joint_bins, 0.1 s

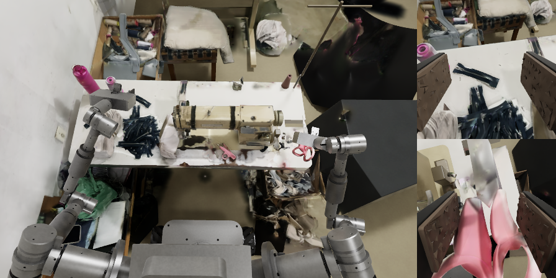R joints 115 -84 -65 -118 18 121 19, 454 -451 201, 42 -11 -90, -25 -97 0, 44. L joints 49 95 -85 -102 -5 87 -24, 648 324 266, 75 -10 -66, -15 -99 -2, 56. Camera 49 -46 1207, 37 1 -93, 1 -100 -1

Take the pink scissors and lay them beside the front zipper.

135 129 129 120 140 140 121 0 119 127 129 124 116 140 134 182
